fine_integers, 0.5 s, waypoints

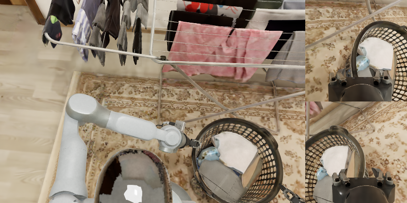R 179 -651 355, 64 9 -76, -34 -86 -39, 70. L 363 -223 360, 21 -47 -86, -32 -86 39, 70. Camera 0 -25 1531, 44 2 -90, 7 -100 2
17894,-65088,35544,-26417,6794,-9274,6996,36315,-22311,35968,26315,-3711,3892,6951

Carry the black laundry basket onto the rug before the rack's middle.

done
